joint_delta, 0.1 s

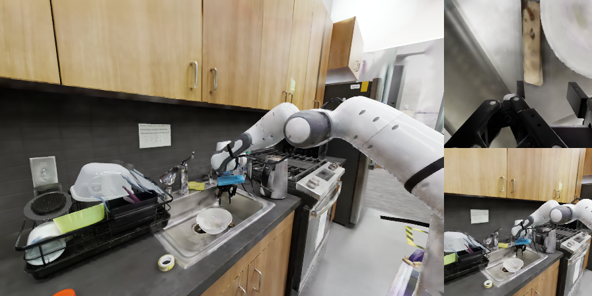R joints 5 54 -5 -74 2 128 21, 747 6 102, 0 -5 -100, 36 93 -5, 52. Camera 60 539 558, 79 -58 -17, -59 -81 3

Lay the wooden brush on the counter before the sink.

R495538499541509492521501
